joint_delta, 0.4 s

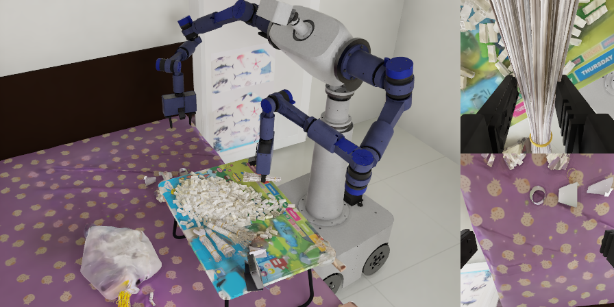R joints -17 30 50 -115 62 93 -34, 372 -443 285, 1 0 -100, 97 -26 1, 82. L joints -31 66 -11 -108 -78 98 -38, 408 224 412, 1 0 -100, -69 -73 0, 22. Camera 1279 1296 1452, -46 -68 -56, -83 56 0

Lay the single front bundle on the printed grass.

R497500498501497499500500 L529583547544543467684478
